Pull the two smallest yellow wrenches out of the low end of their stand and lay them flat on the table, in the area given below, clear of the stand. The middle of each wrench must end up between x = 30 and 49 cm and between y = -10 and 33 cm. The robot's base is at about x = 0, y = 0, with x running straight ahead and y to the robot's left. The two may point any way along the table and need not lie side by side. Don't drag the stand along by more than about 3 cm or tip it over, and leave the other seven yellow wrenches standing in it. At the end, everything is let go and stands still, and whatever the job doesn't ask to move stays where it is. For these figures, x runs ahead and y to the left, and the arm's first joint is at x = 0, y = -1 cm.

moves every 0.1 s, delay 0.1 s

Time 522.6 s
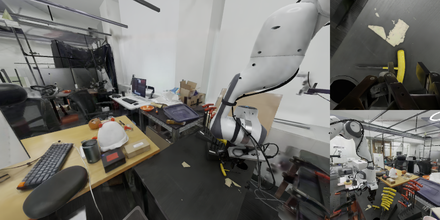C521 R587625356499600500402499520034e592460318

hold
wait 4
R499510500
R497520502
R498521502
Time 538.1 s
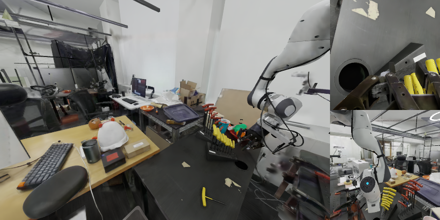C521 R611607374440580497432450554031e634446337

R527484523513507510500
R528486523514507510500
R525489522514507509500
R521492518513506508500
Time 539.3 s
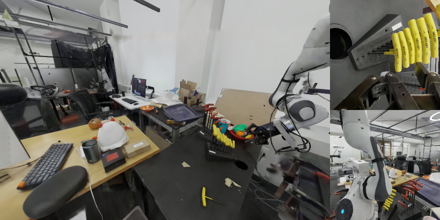C521 R624603387426563522451426546031e648449341

R507505508504502500500
R505503506504502500500
R504502505503502499500
R504502504503501499500
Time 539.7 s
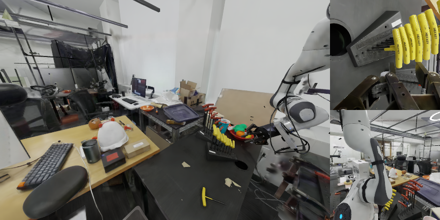C521 R625603388425562524452425545031e649450342

R504502504503501499500
R503502503
R502502501
hold
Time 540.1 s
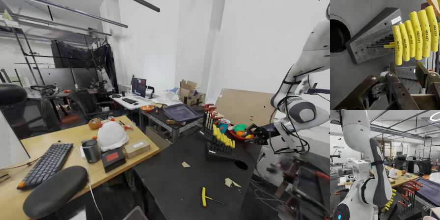C521 R626604389426562526452424544031e649451343

hold
hold
hold
hold
R491508505500500501500
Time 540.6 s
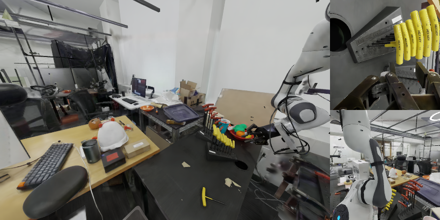C521 R626604389426562526452424543031e649451343

R485515510501500502500
R485516509
R483519508501500503500
R483519508502500503500
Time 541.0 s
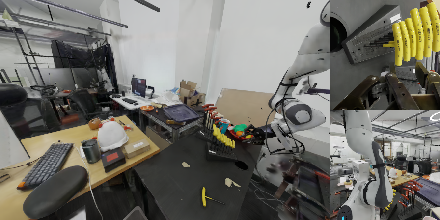C521 R623606391425560527453423543031e648454345

R484517508502500503500
R486515507502500503500
R488511506
R490509505
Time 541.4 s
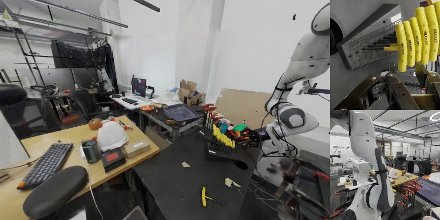C521 R619611393423558528455421541031e647459348

R491507505
R491506504
R490506504
R490506503
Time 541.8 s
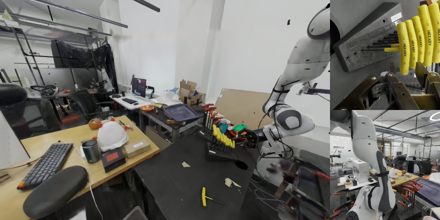C521 R617613394423557529456420541031e646462349

R492505502
R495504501
R497502500
R498501500
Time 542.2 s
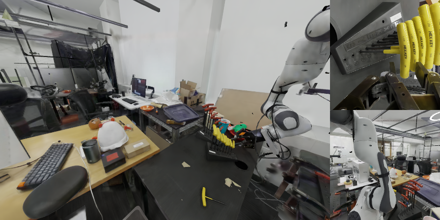C521 R615614395423557529456420541031e646463349

hold
hold
hold
hold
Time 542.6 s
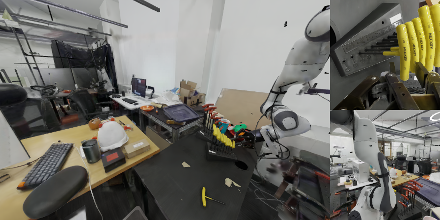C521 R614614395423557528456420541031e645463349

hold
hold
hold
hold
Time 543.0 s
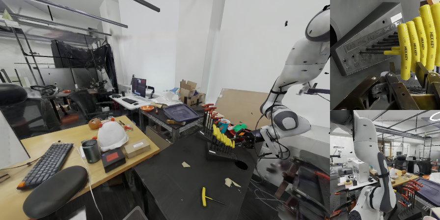C521 R614615395423557529456420541031e646463350

hold
hold
hold
R500499500500499500469
R500499500500499500469
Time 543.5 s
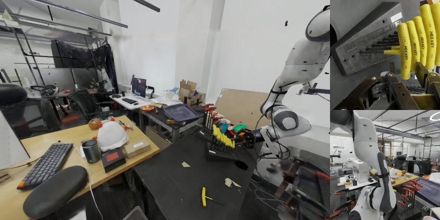C521 R615614395423557529456420541030e646463350

R500499499500499500471
R500500499500500500480
R500500498500500500487
R500500498500500500487
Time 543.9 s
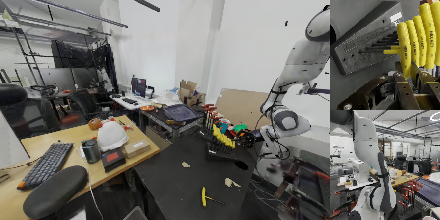C521 R615614395423557529456420541013e646463349

R500500498500500500487
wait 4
R500496498
R500493498
R500487498
R500481499
R500474499
R500469499
R500474498
R500480498
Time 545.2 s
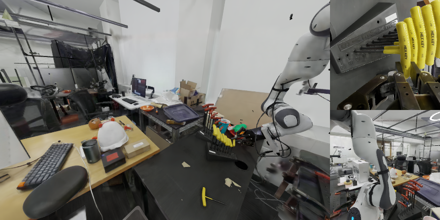C521 R614610395423557529456419540013e646459348

R500487498
R500492497497500501490
R500494498497500501490
R501495499
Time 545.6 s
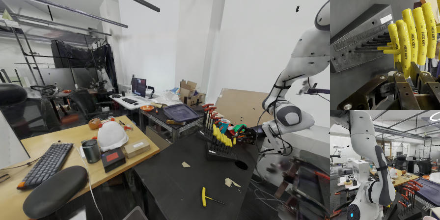C521 R614607395423556529456419540013e647456346

R501496500
R501497500
hold
hold
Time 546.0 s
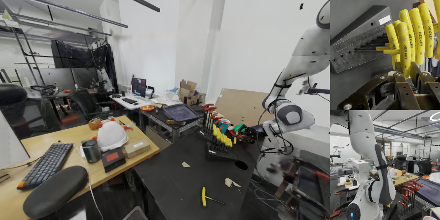C521 R615606395423557529457420541013e647455346

hold
hold
hold
hold
hold
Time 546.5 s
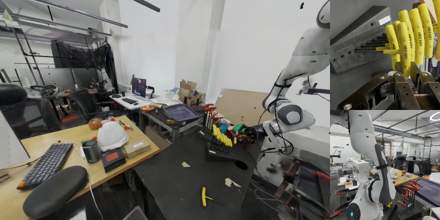C521 R615606395423557528456420541013e646455345

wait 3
R500491494499499496490
R501481486497497492490
R496479479495495484490
R491477476493494478490
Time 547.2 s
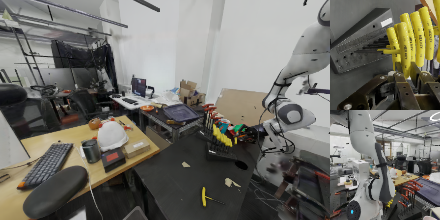C521 R615605393424560526453422542013e644453343

R483479474493493475490
R478482471492492474490
R474488469492492474490
R473494467492492474490
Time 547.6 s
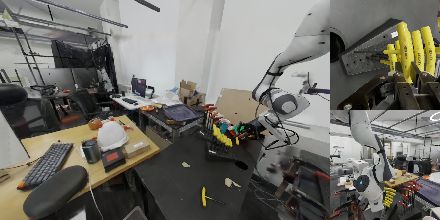C521 R610600386440578515433440543013e635443334

R472500467492492474490
R471504467492492474490
R469508469493493475490
R468511470494493476490
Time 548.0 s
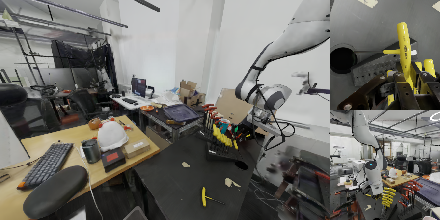C521 R601600376462592502416464541013e624439326

R477510478496496482490
R479515479496496482490
R481520480495495480490
R487520486496496483490
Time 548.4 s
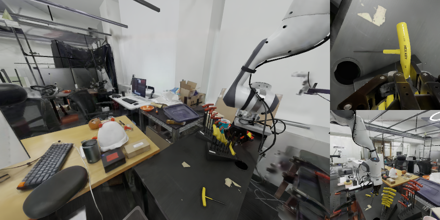C521 R591602368481598494408484536013e613440319

R481524483496496482490
R476528483494495481490
R479526489495496484490
R476530491495495482490
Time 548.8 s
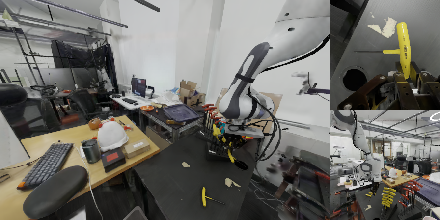C521 R585606360500599488405503532013e601444311

R476535490494494481490
R481531495495495483490
R480536495495494482490
R480541494494493480490
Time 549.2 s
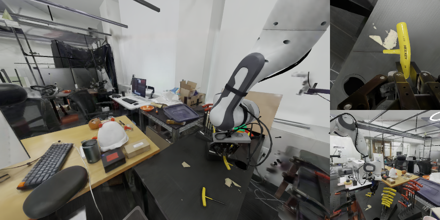C521 R579612355517597483406521527013e590452304

R483537497495494483490
R483542498497495486490
R486543499497496489490
R489542498497497490490
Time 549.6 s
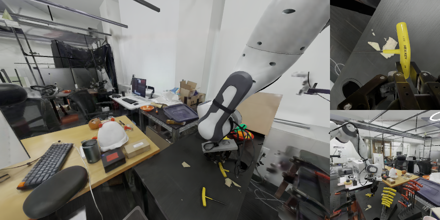C521 R573620351532593480409536521013e581463300

R490539498497497492490
R490533498497497494490
R492530498497498496490
R493526497497499498490
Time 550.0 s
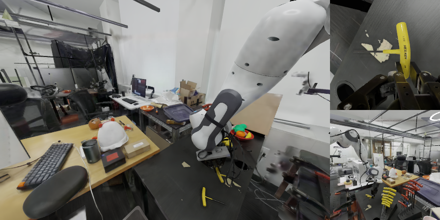C521 R571628351539590480412543519013e577473300

R495524497497499499490
R496522496497499499490
R496521495497500499490
R496521495497500500490
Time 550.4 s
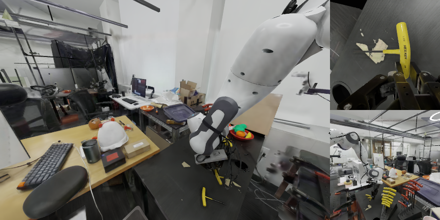C521 R571632351541589481412544518013e576478300

R496522494497500500490
R496519494497500500490
R496517495497500500490e501513512
R496515495497501501490e502510512
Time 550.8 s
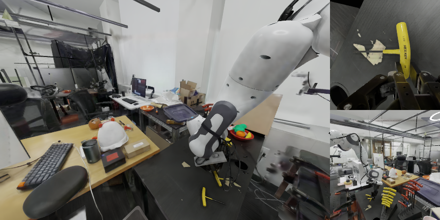C521 R570634351541589482412545518013e575480300

R496513496496501501490
R497512497496500501490
R497511497497500501490
R498510497
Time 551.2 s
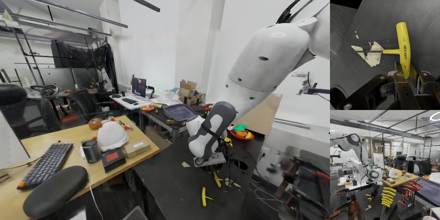C521 R570636351541589481412544518013e575481301

R499507498
R500504499
hold
hold
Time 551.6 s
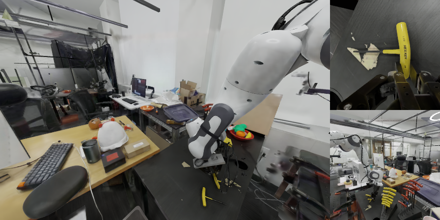C521 R569638350541589479412544518013e576482303

hold
hold
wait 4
R500499499500500500514
R500499499500500500513
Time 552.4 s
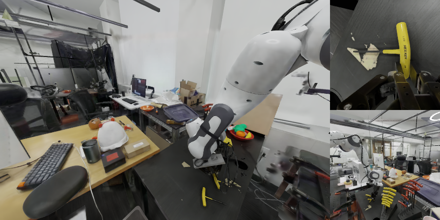C521 R569638350541589479412544518013e576483303

R500499499500500500513
R500499500500500500506
hold
hold
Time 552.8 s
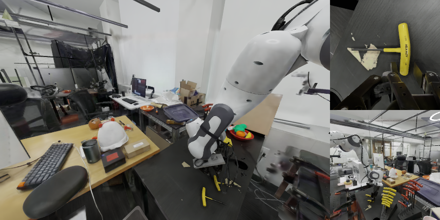C521 R569638350541589479412544518026e576482303

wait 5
R497488501500500500507
R495478502500500500507
R492462504500500500514
R491450504500500500508
R494441503500500500513
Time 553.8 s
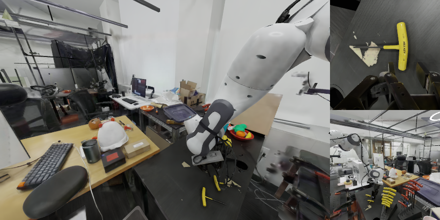C521 R567633351541589479412544518037e576479302

R497436500500500500506
R501440498500500500510
R503446496500500500505
R505464495
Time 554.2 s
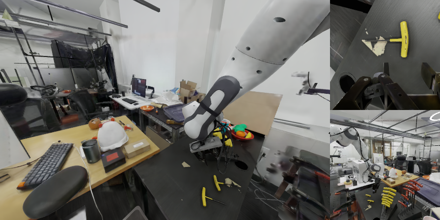C521 R564616353540589479412544517050e579468299

R506480495
R507493496
R507499497
R505501499
